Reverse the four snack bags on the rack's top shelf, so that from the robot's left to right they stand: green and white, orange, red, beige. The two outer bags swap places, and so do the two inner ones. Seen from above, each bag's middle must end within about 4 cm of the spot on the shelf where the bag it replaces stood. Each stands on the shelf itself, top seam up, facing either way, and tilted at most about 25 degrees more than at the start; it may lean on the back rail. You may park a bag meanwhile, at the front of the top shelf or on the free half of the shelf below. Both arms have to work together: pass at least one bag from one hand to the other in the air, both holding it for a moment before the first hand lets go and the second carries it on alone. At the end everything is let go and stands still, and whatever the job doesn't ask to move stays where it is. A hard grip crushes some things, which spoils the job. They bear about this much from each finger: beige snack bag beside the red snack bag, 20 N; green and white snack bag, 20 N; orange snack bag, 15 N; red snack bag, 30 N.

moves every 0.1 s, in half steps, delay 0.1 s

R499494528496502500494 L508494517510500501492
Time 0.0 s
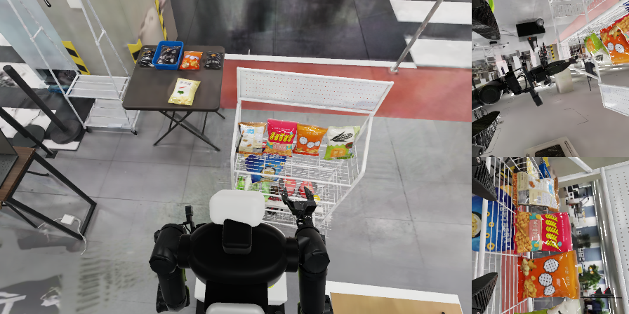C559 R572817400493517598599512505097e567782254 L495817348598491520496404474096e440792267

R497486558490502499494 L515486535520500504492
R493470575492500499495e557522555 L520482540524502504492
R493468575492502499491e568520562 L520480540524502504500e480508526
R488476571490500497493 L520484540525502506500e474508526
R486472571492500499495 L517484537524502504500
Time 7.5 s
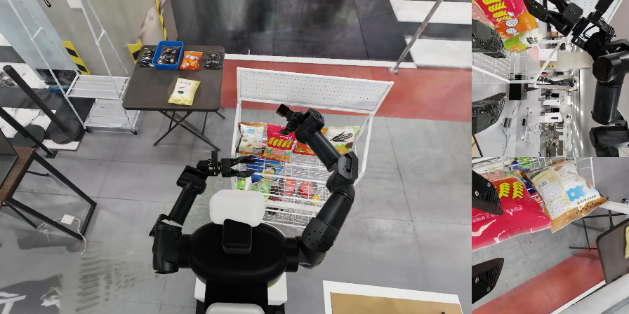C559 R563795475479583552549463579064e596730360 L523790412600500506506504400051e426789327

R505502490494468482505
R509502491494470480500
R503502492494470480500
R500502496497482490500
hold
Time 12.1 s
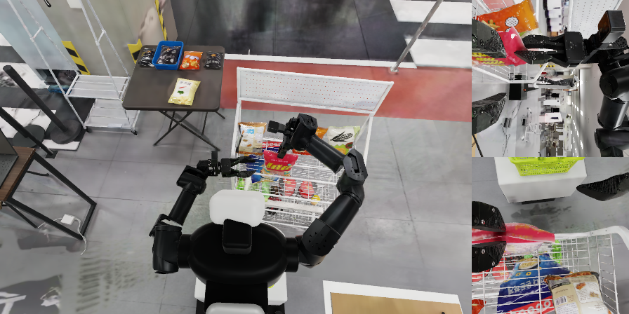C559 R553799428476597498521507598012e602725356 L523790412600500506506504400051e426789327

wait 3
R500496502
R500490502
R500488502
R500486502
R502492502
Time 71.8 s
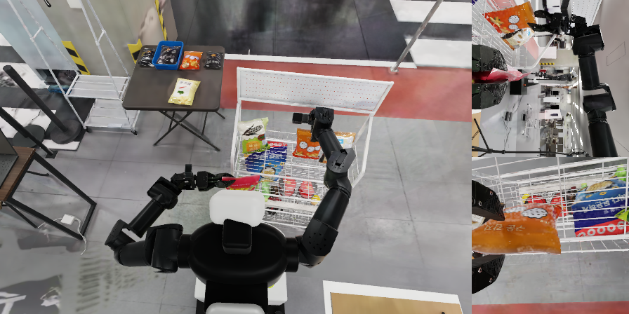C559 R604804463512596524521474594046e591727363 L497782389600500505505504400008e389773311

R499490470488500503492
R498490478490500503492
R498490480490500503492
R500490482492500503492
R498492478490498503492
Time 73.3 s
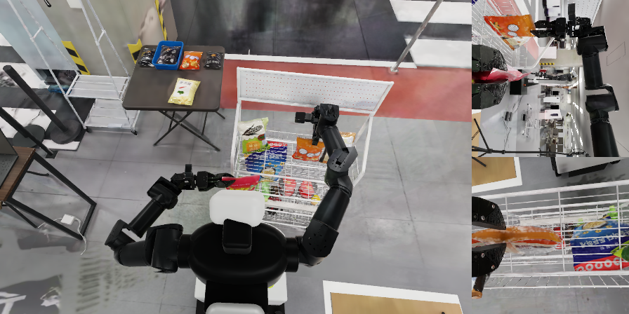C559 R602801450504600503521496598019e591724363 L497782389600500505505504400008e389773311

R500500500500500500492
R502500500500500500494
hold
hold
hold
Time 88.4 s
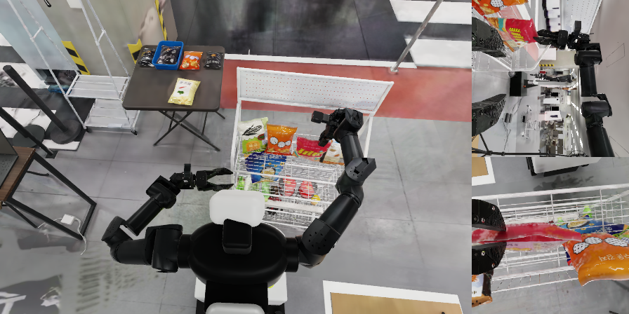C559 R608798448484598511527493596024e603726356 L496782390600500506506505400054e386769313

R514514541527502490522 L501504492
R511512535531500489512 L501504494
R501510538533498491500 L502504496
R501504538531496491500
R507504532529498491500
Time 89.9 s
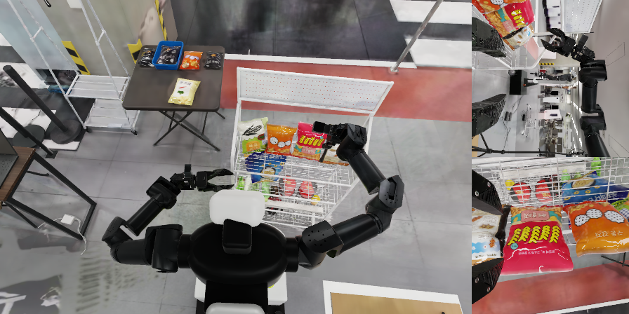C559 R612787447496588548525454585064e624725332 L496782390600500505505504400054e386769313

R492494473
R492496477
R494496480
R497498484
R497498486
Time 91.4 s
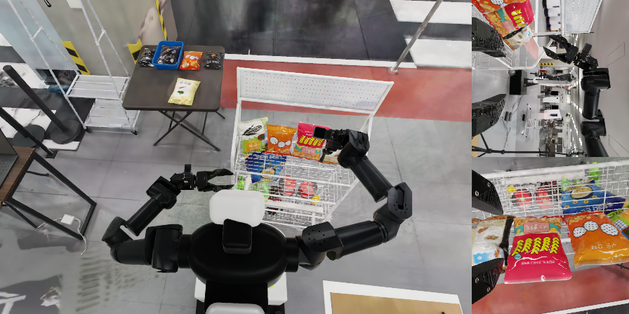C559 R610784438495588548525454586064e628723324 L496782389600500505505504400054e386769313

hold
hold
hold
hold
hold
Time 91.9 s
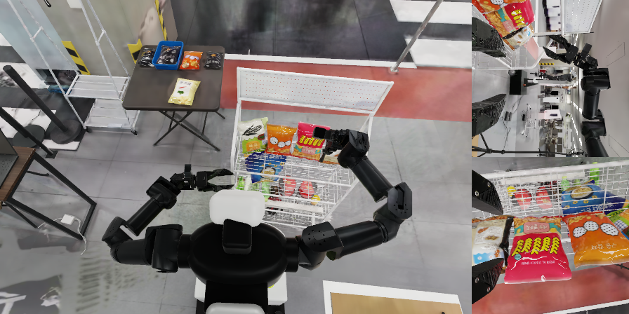C559 R610784438495588548525454586064e628723324 L496782389600500505505504400054e386769313

hold
hold
hold
hold
hold
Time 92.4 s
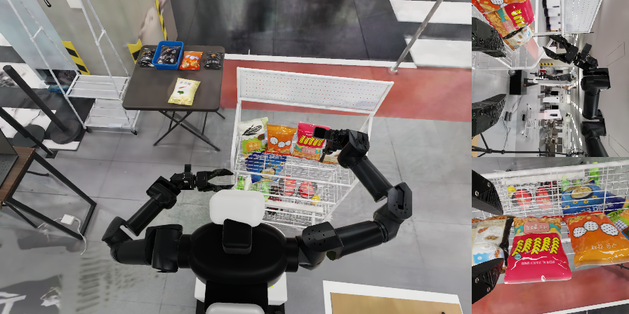C559 R610784438495588548525454586064e628723324 L496782389600500505505504400054e386769313

done
